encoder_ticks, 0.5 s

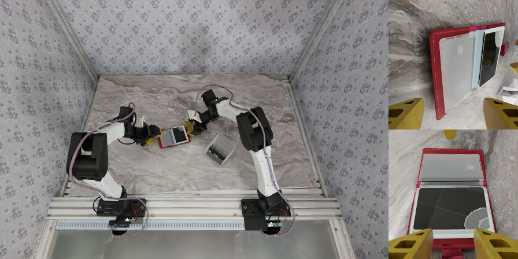R joints 27 132 95 -38 -54 -72, 362 31 43, -23 79 -57, 96 28 0, 36. L joints -4 95 49 -25 41 -26, 311 180 48, 20 -66 -73, 21 -70 69, 50. Camera -167 -1 955, 50 0 -87, 0 -100 0
2351,3551,3133,1611,1436,1228,36,2002,3132,2601,1760,2516,1751,50

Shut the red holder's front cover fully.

2331,3572,3093,1675,1371,1222,34,1997,3156,2585,1805,2512,1742,50
